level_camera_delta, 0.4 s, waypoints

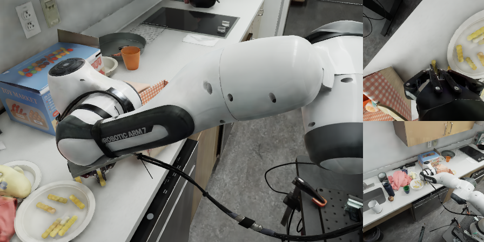R -217 608 485, -1 100 5, -88 1 -48, 12. Camera 819, 0 65 76, 100 0 0

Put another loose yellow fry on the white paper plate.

R501485502500500500488
